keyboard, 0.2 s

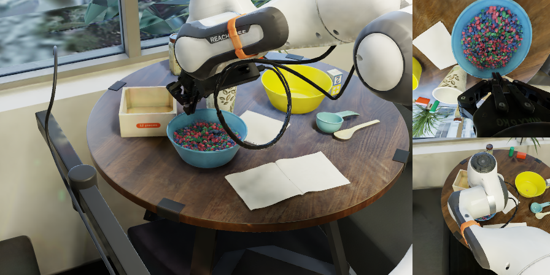R -37 659 1113, -18 95 25, -84 -1 -55, 6. Camera 759, 0 55 83, 100 0 0

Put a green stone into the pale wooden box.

> f1 x6
